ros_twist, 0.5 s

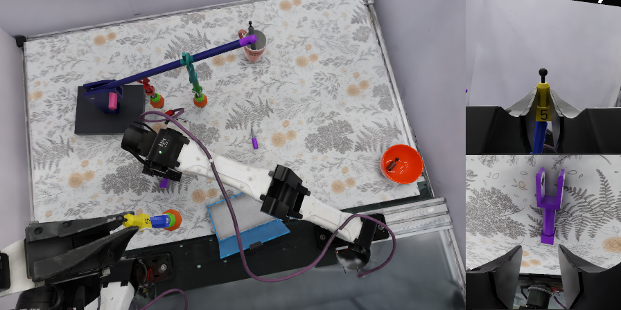R 252 184 59, 9 21 -97, -38 -90 -23, 43. L 125 150 496, 26 -71 66, -97 -16 20, 14. Camera 116 9 883, 18 -3 -98, -18 -98 0

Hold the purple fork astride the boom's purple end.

right_twist: {linear: {x: 0.006, y: 0.014, z: -0.032}, angular: {x: 0.05, y: -0.03, z: 0.01}}
right_gripper: {position: 0.044}
left_twist: {linear: {x: 0.001, y: 0.000, z: 0.000}, angular: {x: 0.00, y: 0.00, z: 0.00}}
left_gripper: {position: 0.000}
